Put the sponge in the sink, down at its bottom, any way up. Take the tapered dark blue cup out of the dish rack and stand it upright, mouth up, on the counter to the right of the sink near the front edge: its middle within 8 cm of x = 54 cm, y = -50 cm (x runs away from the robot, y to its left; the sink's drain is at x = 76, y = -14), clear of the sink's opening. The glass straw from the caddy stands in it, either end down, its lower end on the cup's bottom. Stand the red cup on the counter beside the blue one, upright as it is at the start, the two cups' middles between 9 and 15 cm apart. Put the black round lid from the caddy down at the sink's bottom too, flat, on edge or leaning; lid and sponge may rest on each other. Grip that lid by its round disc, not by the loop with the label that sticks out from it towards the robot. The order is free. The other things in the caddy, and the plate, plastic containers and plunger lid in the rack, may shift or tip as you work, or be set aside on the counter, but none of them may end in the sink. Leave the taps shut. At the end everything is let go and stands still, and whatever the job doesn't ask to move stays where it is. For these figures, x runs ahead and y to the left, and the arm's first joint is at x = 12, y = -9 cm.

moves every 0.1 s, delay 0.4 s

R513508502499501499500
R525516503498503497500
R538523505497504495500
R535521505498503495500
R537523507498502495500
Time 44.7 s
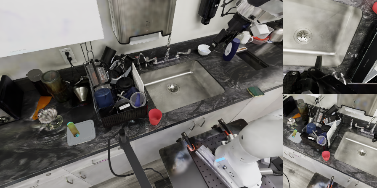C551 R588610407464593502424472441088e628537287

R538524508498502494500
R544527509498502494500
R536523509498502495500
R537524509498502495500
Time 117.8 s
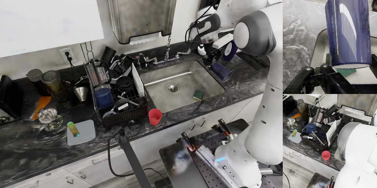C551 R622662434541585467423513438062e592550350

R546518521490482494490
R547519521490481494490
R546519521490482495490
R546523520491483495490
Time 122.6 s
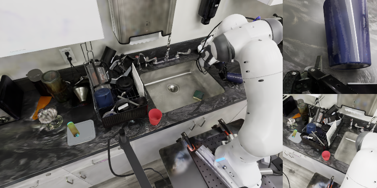C551 R661698449563572473461499408088e595576375

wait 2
R503501498503500508500
R507502496506499516500
R510502494509499523500
R512500492509499527500
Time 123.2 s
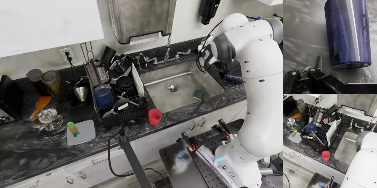C551 R661697449563573473461500408088e596575374

R510498491510499529500
R507497492510498530500
R504498492511497530500
R503498493511497529500
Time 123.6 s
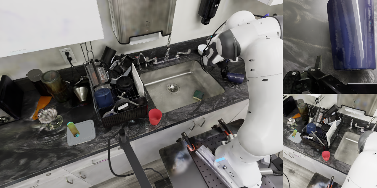C551 R665698449549585480461501408088e603570372

R503499494511497528500
R504499495512497528500
R504499496511496526500
R504499497511496524500
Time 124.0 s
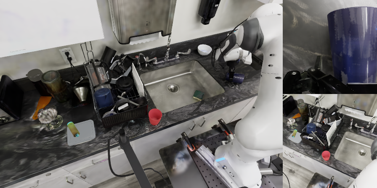C551 R668697448526596488460500408088e616563368

R503499498509497520500
R501500499509497519500
R499500498508497519500
R499500498507496519500
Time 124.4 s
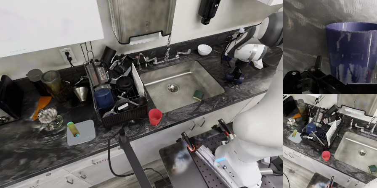C551 R671697446501600499461499408088e628560363

R498499499505497514500
R498499503504497509500
R495499506502497505500
R493500507501497504500
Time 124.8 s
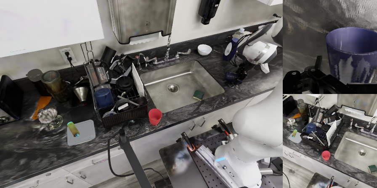C551 R673697444482598507462500408088e637560359

R494500506501497504500
R496500505501498504500
R499501504501498503500
R501502503
